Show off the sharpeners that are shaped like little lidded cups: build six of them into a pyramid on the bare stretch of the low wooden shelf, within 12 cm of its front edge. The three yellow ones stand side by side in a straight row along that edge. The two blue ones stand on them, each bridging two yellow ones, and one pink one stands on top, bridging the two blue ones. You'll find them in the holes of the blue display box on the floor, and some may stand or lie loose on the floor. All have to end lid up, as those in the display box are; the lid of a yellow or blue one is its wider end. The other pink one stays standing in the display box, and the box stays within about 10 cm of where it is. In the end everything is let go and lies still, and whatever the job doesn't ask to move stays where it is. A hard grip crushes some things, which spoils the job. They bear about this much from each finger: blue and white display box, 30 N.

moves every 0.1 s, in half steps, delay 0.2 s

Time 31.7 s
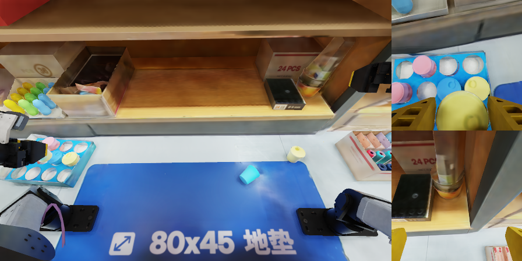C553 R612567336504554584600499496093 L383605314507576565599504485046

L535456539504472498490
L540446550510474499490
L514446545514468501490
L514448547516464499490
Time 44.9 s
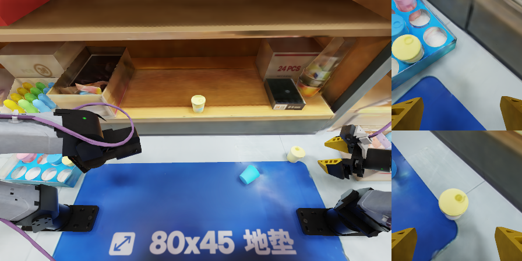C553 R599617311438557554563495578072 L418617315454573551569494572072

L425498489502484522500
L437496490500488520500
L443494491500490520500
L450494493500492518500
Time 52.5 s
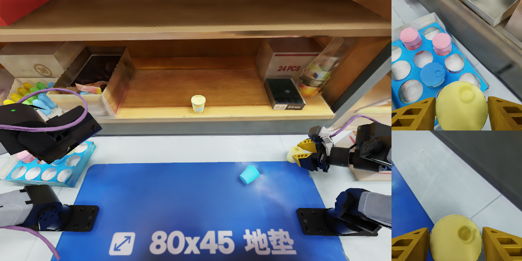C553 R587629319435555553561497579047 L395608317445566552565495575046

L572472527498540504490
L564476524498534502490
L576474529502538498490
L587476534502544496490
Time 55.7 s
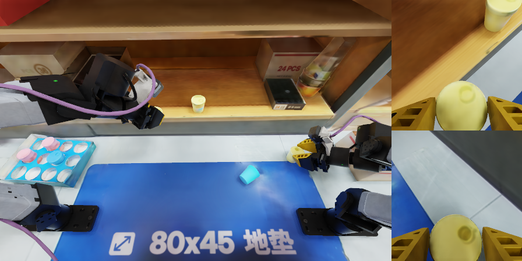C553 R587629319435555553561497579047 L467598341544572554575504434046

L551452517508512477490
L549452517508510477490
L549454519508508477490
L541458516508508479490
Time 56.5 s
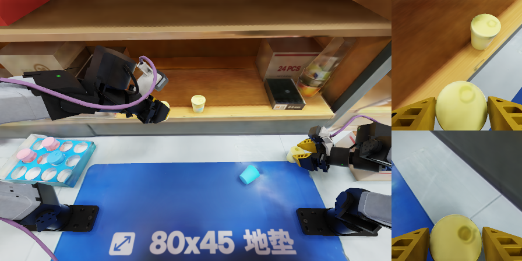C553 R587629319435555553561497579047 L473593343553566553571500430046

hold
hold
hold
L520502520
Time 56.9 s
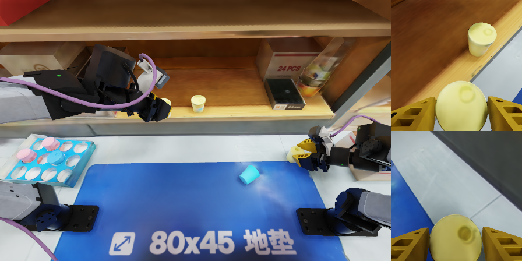C553 R587629319435555553561497579047 L474592343555564554571499429046

L543504540
L539506538
L537510538
L533510535
L529506531
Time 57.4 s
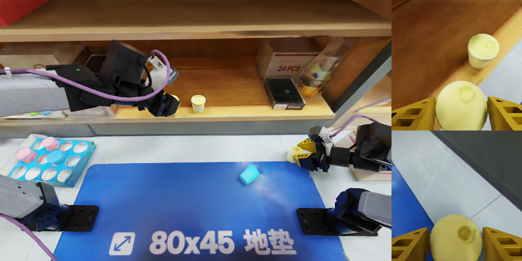C553 R587629319435555553561497579047 L480593348554565553571499429046

L525510530
L522512526
L520508524
L516512520
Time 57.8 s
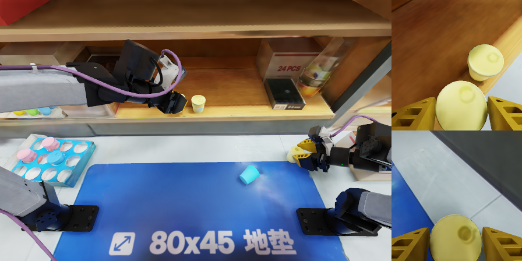C553 R587629319435555553561497579047 L485595353554565553571499429046

L510514517
L507512513
L503514508
L499516506
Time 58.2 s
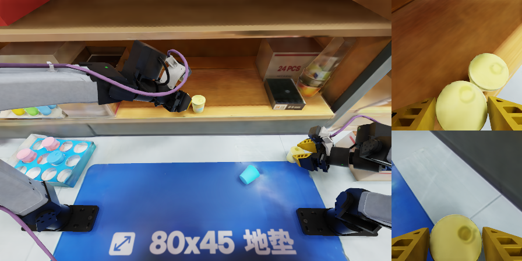C553 R587629319435555553561497579047 L488596356554565554571500429046

L498514504
L496522502
L494528499
L492532497
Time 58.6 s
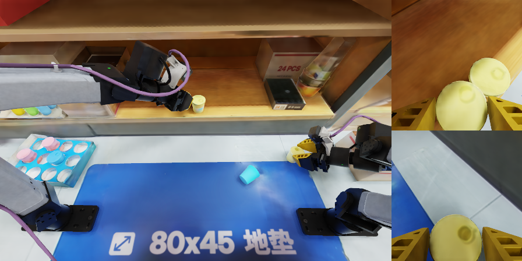C553 R587629319435555553561497579047 L489596357555563555571499429046

L490536497496500504490
L488540495495500506490
L487542493493500505490
L487540491493500507490
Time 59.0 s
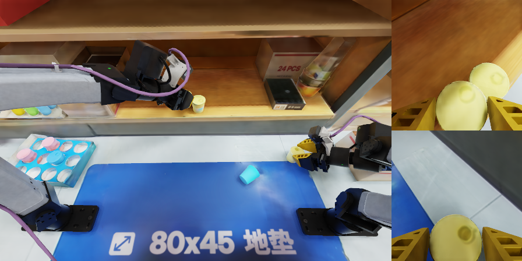C553 R587629319435555553561497579047 L490595357556561555571499429046

L489540493493500507490
L489538493493500505490
L489538493493500505490
L489536493493500505490
L489532493493500505490
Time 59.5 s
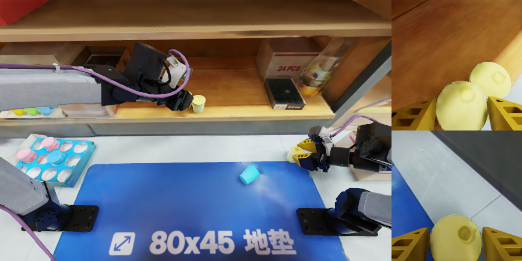C553 R587629319435555553561497579047 L490596358556561555571499429046

L494518495
L496510498
L498504498
L498506498
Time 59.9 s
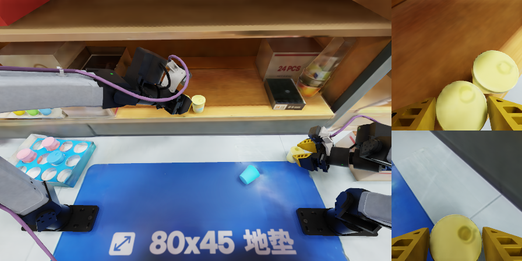C553 R587629319435555553561497579047 L488600357555564554571499429046

L498504498
L498504498
L498504498
L498504498
L498504498
L498504498
L498504498
L498504498
L498504498500500502515
L498504498500500502515
L498504498500500502513
hold
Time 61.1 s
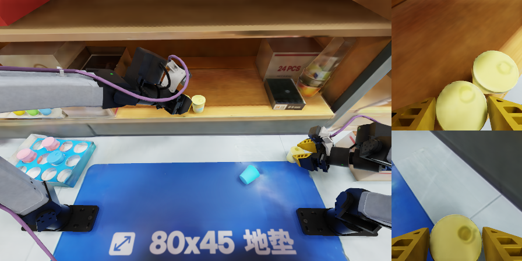C553 R587629319435555553561497579047 L488600357555563554570499429046

L502494500
L502494500
R492476497 L491494487
R484452495 L480494472
R469432509 L465496461
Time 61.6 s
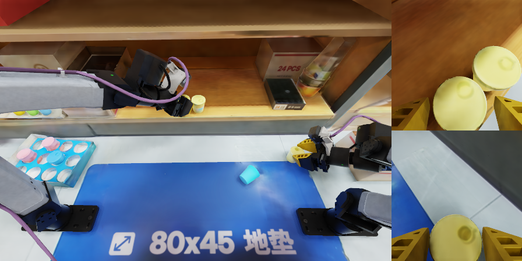C553 R587629319435555553561497579047 L488601356555564554570499429059

R452426520500502504490 L456478456
R448440521493504507490 L459458460507500493500
R449448527489510507490 L453454468509488491500
R450444540493512505490 L442464471507478491500
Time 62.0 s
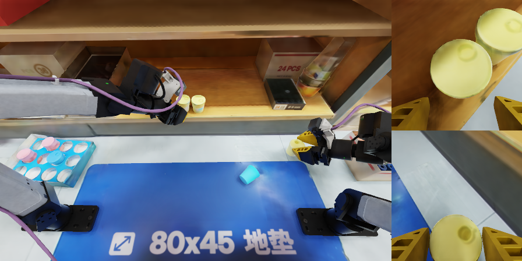C553 R582620321435554553559492581047 L482606351552568551571499429059

R445434549500512504490 L430476473507468493500
R464444547504514504490 L445476483507472493500
R462442547508514503490 L447474485507470493500
R453442548508514503490 L443476485507466493500
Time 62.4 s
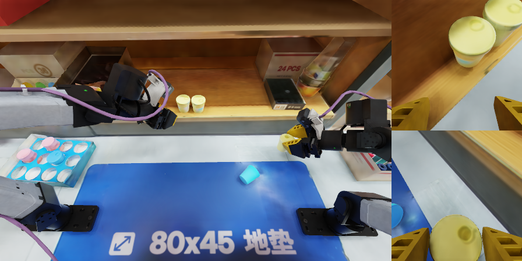C553 R572614323433557548558499582047 L473604346550566556575499434059

R435434548510510503490 L434482478507460495500
R454444546510512505490 L447480483507468495500
R454446546510514505490 L445482485505466494500
R446446545510514505490 L439486484505462494500
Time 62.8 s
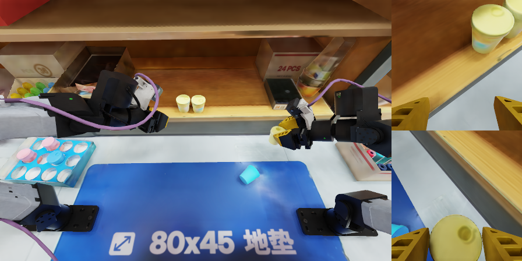C553 R564608327434557548558499581047 L466604343543565563583499444059

R424436545512510505490 L430490477504458496500
R446442541513512507490 L443488483504466496500
R448442543513514507490 L441488485506464497500
R440442541511514507490 L437490484506460499500
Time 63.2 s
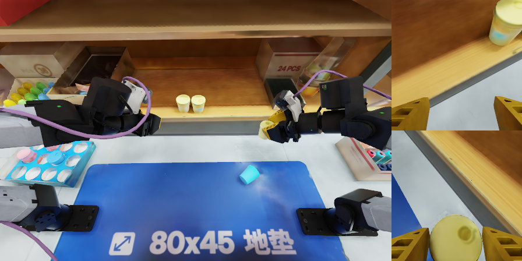C553 R554604330435559548559500581047 L459603340535564569590499456059

R426438541513510507490 L434492478506458499500
R418434541513510509490 L424492477506450499500
R420434543513512509490 L412494476506444499500
R438442538513512509490 L423494481506452499500
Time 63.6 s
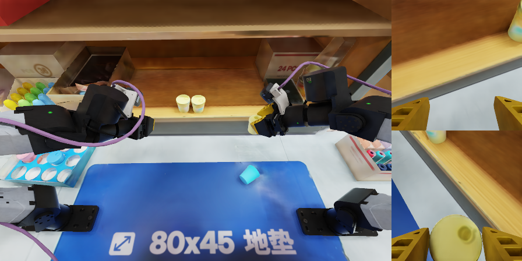C553 R545600332435560548560500580047 L453604337525563574595499469059

R442444537513512511490 L415496480508448501500
R445446535513512511490 L410498478508444501500
R453450530513510511490 L394500472510440501500
R468454525513508511490 L382498469510436503500
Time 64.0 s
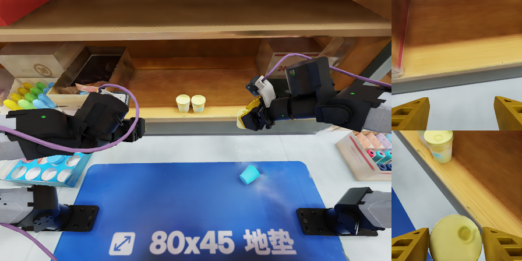C553 R535596335437560549561500579047 L444604334509563577599498490059

R484460521513510511490 L402492475510450503500
R486462521513508511490 L404492475512450505500
R484462519513506511490 L402490473512448505500
R484462517513504511490 L392490468511442507500
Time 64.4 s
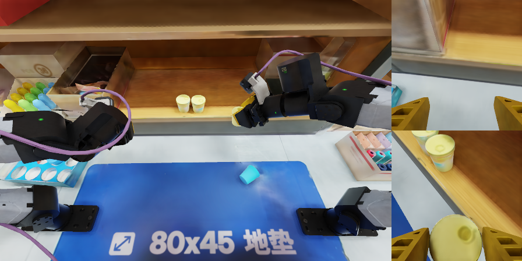C553 R532595336438560550563500578047 L433606330490563577599498514059

R485464515513504509490 L387490467511438509500
R489472513509502507490 L388490468513438511500
R493482507506502505490 L390488470513436511500
R498492504 L390484472513438513500
